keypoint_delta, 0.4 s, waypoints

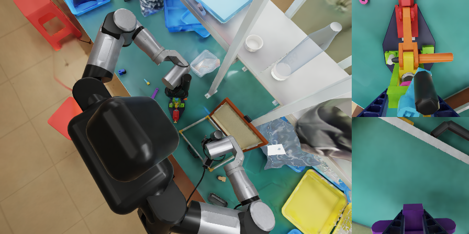R 189 970 52, 0 100 0, -91 0 40, 22. L 1 906 320, 1 100 1, 99 -1 -11, 46. Camera 1044, 0 97 23, 100 0 0

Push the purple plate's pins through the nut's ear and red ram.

R502487503483501510522501493 L500500500454500505546500495
